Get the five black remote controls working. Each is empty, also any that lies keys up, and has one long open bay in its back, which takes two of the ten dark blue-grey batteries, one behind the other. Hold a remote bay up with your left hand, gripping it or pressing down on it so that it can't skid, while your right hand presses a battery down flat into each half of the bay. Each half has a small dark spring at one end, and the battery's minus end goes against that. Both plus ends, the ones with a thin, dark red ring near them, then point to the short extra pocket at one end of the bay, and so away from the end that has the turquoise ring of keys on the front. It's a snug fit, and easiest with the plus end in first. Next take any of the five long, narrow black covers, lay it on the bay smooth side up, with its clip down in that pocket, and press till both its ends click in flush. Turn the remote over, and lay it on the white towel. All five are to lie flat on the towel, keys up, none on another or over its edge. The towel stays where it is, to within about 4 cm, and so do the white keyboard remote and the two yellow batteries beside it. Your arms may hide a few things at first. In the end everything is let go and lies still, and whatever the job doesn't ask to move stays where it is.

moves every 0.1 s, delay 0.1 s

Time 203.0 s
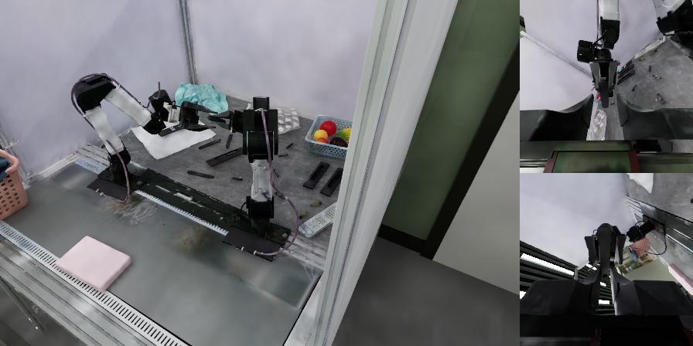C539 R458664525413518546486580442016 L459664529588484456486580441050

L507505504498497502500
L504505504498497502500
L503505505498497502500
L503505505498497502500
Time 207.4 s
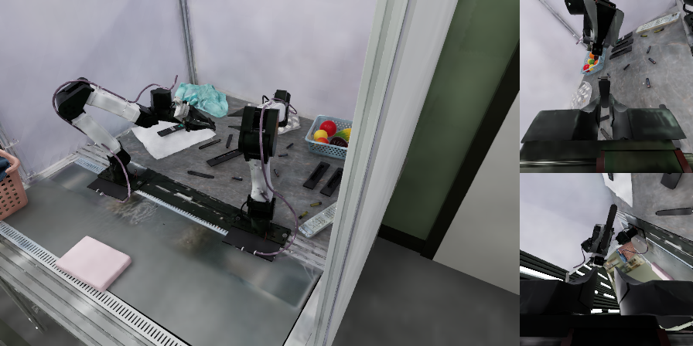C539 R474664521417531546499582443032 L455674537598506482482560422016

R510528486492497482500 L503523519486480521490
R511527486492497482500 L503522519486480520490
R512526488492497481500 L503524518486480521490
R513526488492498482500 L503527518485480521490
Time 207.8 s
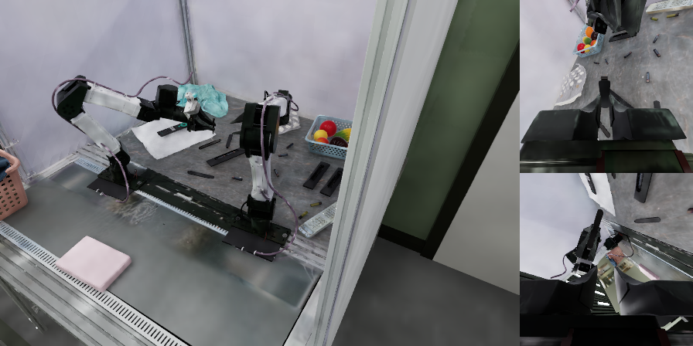C539 R476670519423547543514578439032 L456678541597523497486548414016

R513526488492498482500 L503528517485480522490
R513526487492498482500 L502526516485480521490
R513525489492498481500 L502524516486481520490
R513524489492497481500 L501524515486481520490
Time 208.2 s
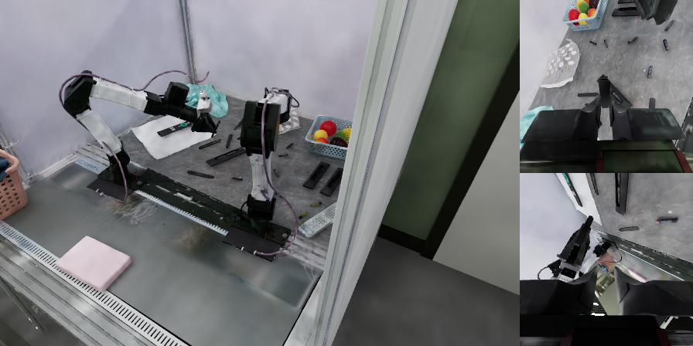C539 R480676518432561540528572436032 L457685545590542508493534406016

R513524489492497481537 L501524514486481520490
R511524488491497482537 L501524513486481520490
R510524487491497482526 L501523512486481520490
R511524487491497482500 L500524511487481520490
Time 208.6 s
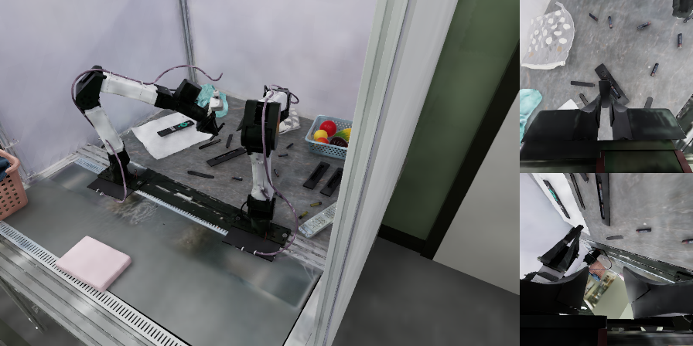C539 R485682518445575536541562433069 L458691549577561516505520402016

R512523488492497481500 L500524511487482520490
R512523488492497481500 L499524510487482521490
R512523488492497481500 L498524510486482521490
R513523488492497481500 L498524510486482521490
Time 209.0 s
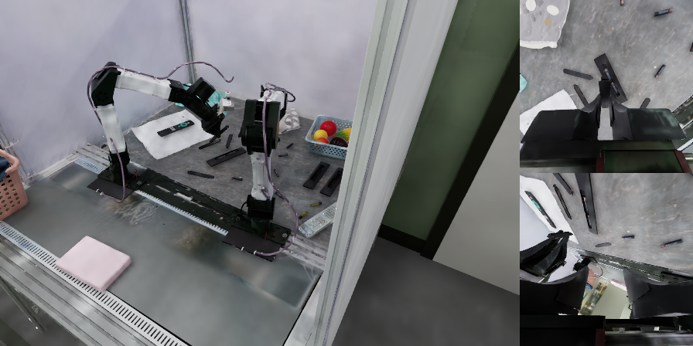C539 R488687517458585532552551431069 L459696552562576519517510402017

R514523488492497481500 L495525510486481521490
R514523488491497481500 L494525510487481521490
R515523488491497480500 L493525510487481522490
R515523488491497480500 L491524511487481522490
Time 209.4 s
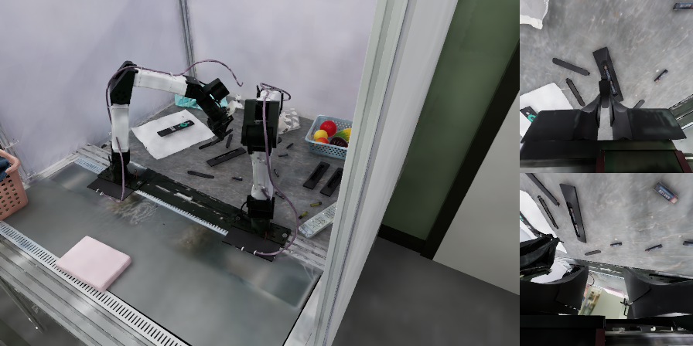C539 R491692516473592528561539431069 L461701553545588516530502405017

R515523488492498480500 L491524512486480522490
R516522488492498480500 L489524511486480523490
R515522488492498481500 L488524509487482523490
R515523488492499483500 L486522507488484521490
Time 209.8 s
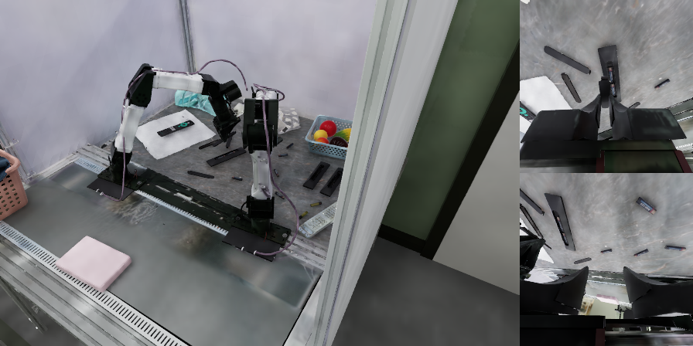C539 R494696515486596524567527431069 L463705556530595512543498410017

R513522488492499485500 L484520504489486519490
R510518487493500489500 L483514502492490515490
R509518486493500490500 L486512503493491513490
R509518485493500490500 L488512503493491513490
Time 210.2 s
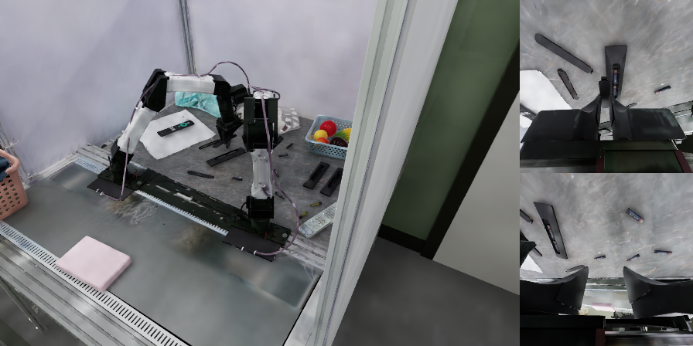C539 R497699516499598522571516432069 L462709558514599506555497417017

R509519485493500489500 L491514505492490513490
R509520485492500488500 L490517505492490515490
R507518486493500491500 L486516503493492513490
R506515486493501493500 L485512500494494511490
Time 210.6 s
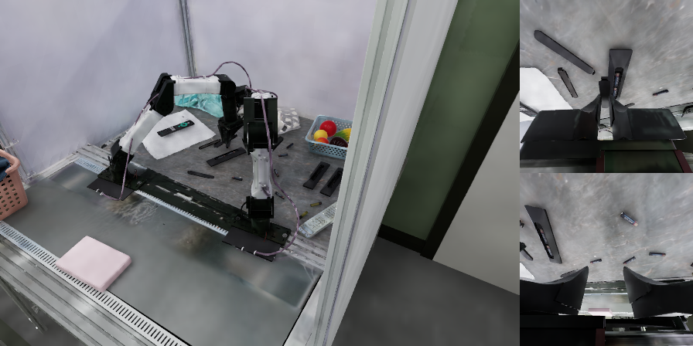C539 R498701515506598520573510432069 L463711559506600503561498421017

R505513486494501495500 L485508498495496508490
R504511486494501496500 L489505499497497506490
R503511486494501497500 L492506501497498505490
R503511486494501497500 L493506501497498504490
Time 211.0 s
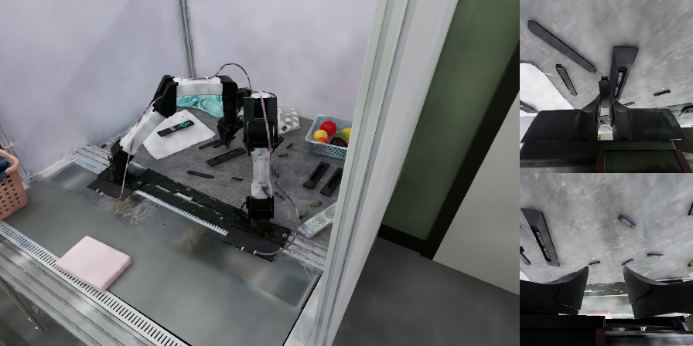C539 R499702515509598520573507432069 L461711559502600500563499423017

R502510487494500497500 L494506501498498504490
R502506491496500498500 L494506500498499503490
R501503494 L497504499
R501501496 L500502499
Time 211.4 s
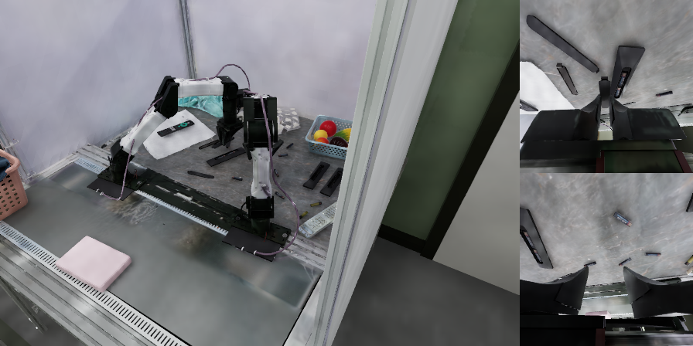C539 R499704513511598516573503432069 L460712560499600499565500424017

R501500497
R500499498
hold
hold
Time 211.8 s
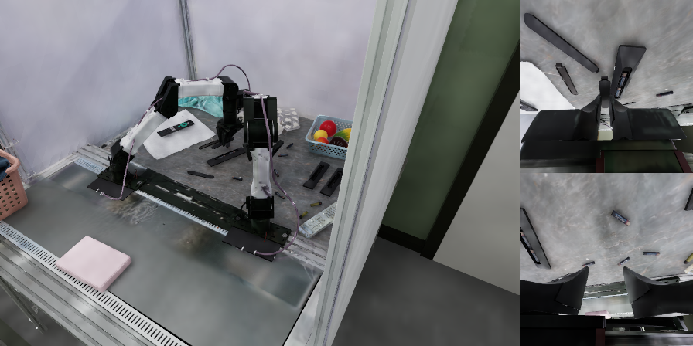C539 R500704512512598515573502432069 L459713559499600498565500424017

hold
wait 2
L505503491500503500490
L509505484500505500490
L511507480500506500490
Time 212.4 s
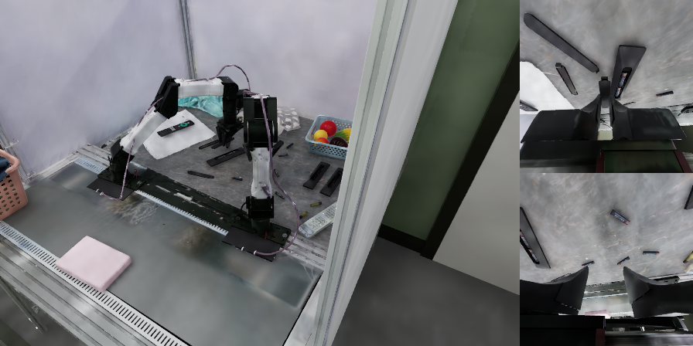C539 R500704511512598514573501432069 L459713559498600498565500424017

L513508476500507500490
L511508478500506500490
L509507483500504500490
L506506491
